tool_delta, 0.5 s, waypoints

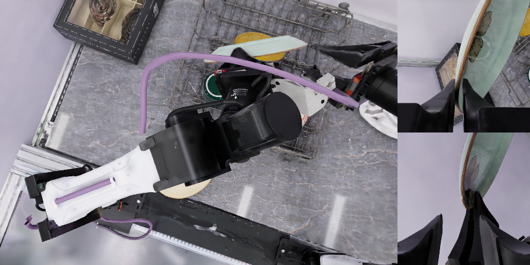R 193 456 172, -61 45 66, -13 76 -64, 39. L 74 477 189, 33 39 86, 39 77 -50, 6. Camera 878, 0 99 12, 100 0 0

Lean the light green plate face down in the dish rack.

R499498520501503501501 L499503502499499500494
